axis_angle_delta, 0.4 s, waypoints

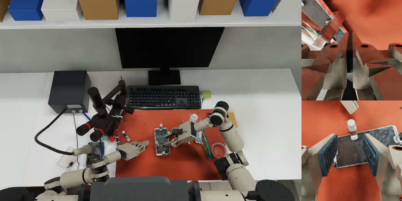R 327 -130 107, -4 61 -79, 98 -12 -14, 32. L 332 -22 50, 44 -66 -60, 47 75 -47, 0. Camera 7 -23 1190, 45 -2 -89, -3 -100 1

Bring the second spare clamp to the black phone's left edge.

right position: 0.5 0.3 1.1; rotation: -0.03 0.67 -0.74 18.0; gripper: 3.2
left position: 2.3 1.9 0.0; rotation: 0.75 -0.54 -0.38 17.9
